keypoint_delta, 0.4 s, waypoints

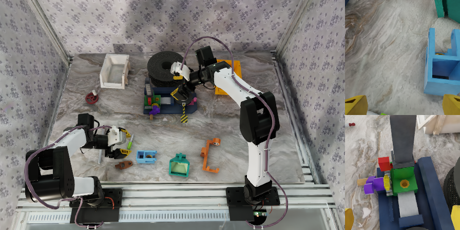R -1 782 587, -80 59 12, 14 -1 99, 80. L -196 872 360, 83 53 15, 14 6 -99, 59. Camera 947, -1 87 49, 100 1 0

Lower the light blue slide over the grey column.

R500500500500501496501500505 L496516483496487461520497463
